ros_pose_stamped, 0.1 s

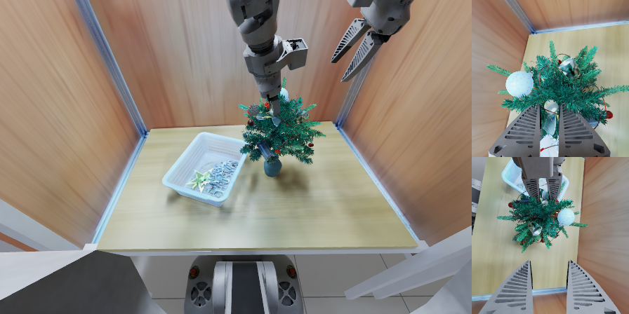R 434 -266 480, 30 14 -94, 94 14 32, 67. L 437 -97 354, 39 -28 -88, -91 -22 -34, 35. Base. Head 0 45. Camera -114 27 679, 71 0 -71, 0 -100 -1
right_pose: {position: {x: 0.4338, y: -0.2660, z: 0.4797}, orientation: {x: 0.636, y: 0.752, z: 0.155, w: 0.071}}
right_gripper: {position: 0.0672}
left_pose: {position: {x: 0.4372, y: -0.0966, z: 0.3540}, orientation: {x: -0.740, y: 0.625, z: -0.249, w: 0.020}}
left_gripper: {position: 0.0349}
base: {forward: 0.0000, left: 0.0000, turn_left: 0.000}
head: {pan: -0.001, tilt: 0.782}

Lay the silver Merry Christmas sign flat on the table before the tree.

right_pose: {position: {x: 0.4337, y: -0.2660, z: 0.4795}, orientation: {x: 0.636, y: 0.753, z: 0.155, w: 0.072}}
right_gripper: {position: 0.0687}
left_pose: {position: {x: 0.4374, y: -0.0965, z: 0.3543}, orientation: {x: -0.740, y: 0.625, z: -0.249, w: 0.019}}
left_gripper: {position: 0.0365}
base: {forward: -0.0002, left: 0.0001, turn_left: 0.000}
head: {pan: -0.001, tilt: 0.780}
